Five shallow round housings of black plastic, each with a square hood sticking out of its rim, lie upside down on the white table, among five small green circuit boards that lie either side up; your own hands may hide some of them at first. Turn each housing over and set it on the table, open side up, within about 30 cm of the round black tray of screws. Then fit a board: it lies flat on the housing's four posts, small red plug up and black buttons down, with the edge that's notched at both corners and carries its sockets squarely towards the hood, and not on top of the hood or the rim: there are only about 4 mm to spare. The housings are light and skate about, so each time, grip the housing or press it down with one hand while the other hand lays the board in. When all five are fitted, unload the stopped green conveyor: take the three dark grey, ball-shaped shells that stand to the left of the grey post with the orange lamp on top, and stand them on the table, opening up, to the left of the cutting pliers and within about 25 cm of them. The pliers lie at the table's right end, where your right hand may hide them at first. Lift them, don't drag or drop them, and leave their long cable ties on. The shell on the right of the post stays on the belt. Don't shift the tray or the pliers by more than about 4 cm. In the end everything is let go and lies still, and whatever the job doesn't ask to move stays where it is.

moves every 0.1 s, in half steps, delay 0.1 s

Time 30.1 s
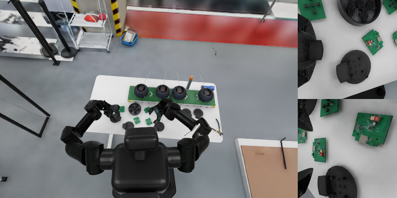C561 R510840386455587480540500408076e590766331 L442846391541591490477499403043e389763319

hold
L498502500500500500490
hold
L496502501500498500504
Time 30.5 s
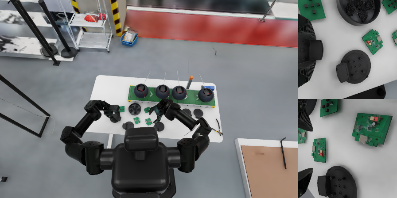C561 R510840386455587480540500408076e590766331 L442846391542590490477500403043e389763318

hold
L498502500500500502514
R498500500 L498502500500500502512
R499498502 L498492499498500500513
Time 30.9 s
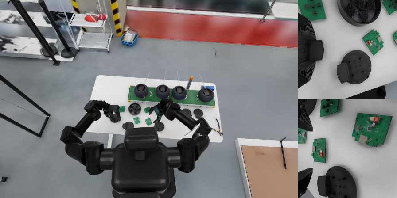C561 R510840386455587480540500408076e589766331 L441846391541591491477500403052e388762318

R499498504e486520487 L498482500500500500507
R499498502e484524486 L501466489501494496500
R493502498 L506452476499488490500
L521462443497478480500
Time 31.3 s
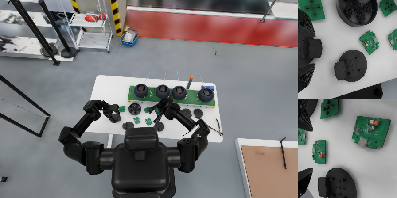C561 R510840387454587480539500408076e588768330 L442840388545589492482500402058e385761313

L537472420497468472500
L532488422496476476500
L521496439498484484500
Re494510491 L509498471498492492500
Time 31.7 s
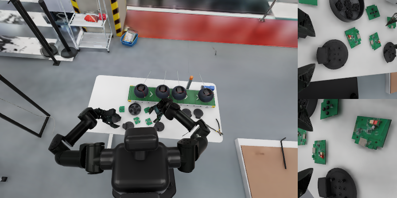C561 R510840387454587480539500408076e587769330 L449836376561579502501501400058e377757301

Re494510491 L500502485
hold
hold
hold
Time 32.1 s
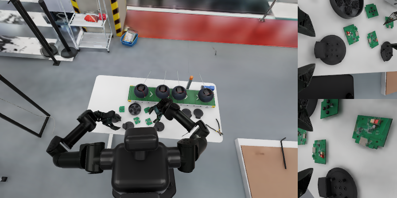C561 R509840387454587480540500408076e586770329 L449836374561579501501500400058e376757299

hold
hold
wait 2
R495510497 L507512502
R489520497 L513524503
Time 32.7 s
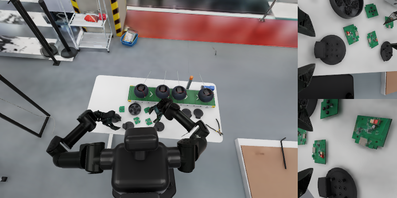C561 R509840387455587480539500408076e586770329 L449837374561579501501500400058e377758299

R484528494 L522538498
R483532492 L529548499
R487528491 L524538498
R490522492 L514524498
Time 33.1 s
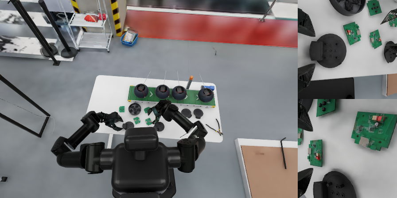C561 R506846386454587480540500408076e583772329 L454845374562579501501500400058e380762300

R491518496 L505510503500502500478
R491516496e486514493 L502504500500502500478
R495510495500500500491e489512490 L500500500500500500483
R497504495499500502491 L500502498500500500493
